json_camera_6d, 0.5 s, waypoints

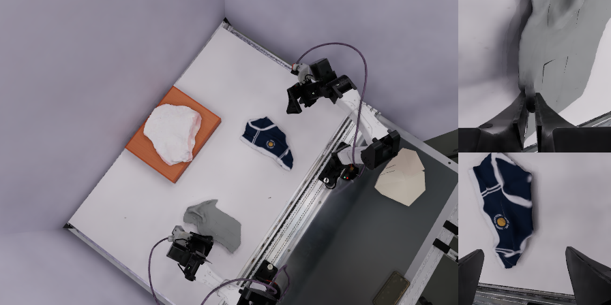R 258 -187 1271, -58 6 81, 67 -53 52, 83. L -83 349 1307, 5 -29 96, 44 -85 -28, 9. Camera 1394, 0 -18 -98
{"right": {"position": [0.258, -0.187, 1.271], "rotation": [-0.458, -0.848, -0.265, 0.673, -0.526, 0.519], "gripper": 0.083}, "left": {"position": [-0.083, 0.349, 1.307], "rotation": [-0.896, -0.436, -0.087, 0.442, -0.853, -0.276], "gripper": 0.009}}

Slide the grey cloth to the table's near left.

{"right": {"position": [0.258, -0.187, 1.271], "rotation": [-0.459, -0.849, -0.264, 0.674, -0.526, 0.519], "gripper": 0.084}, "left": {"position": [-0.085, 0.356, 1.259], "rotation": [-0.896, -0.435, -0.092, 0.443, -0.854, -0.272], "gripper": 0.084}}
